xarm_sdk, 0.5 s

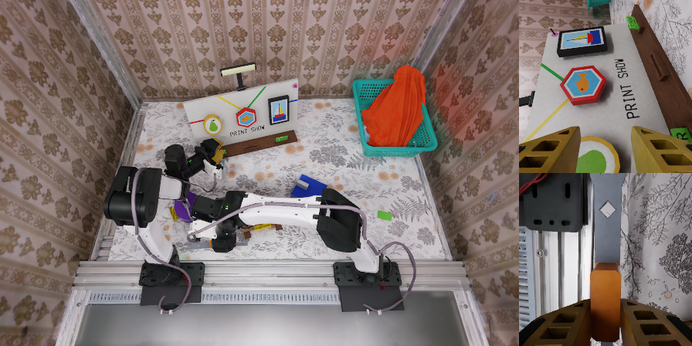R 78 145 88, -13 27 -95, 99 6 -12, 18. L 404 165 125, 70 -69 -19, -19 7 -98, 36. Camera -165 4 949, 49 2 -87, 0 -100 -3
right.set_servo_cartesian([77.6, 145.3, 88.2, -172.7, -16.1, 91.5])
right.set_gripper_position(165)
left.set_servo_cartesian([404.5, 164.7, 125.0, -100.7, -4.6, -133.6])
left.set_gripper_position(331)

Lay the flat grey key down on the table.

right.set_servo_cartesian([88.2, 148.8, 59.0, -175.5, -14.3, 90.2])
right.set_gripper_position(48)
left.set_gripper_position(333)
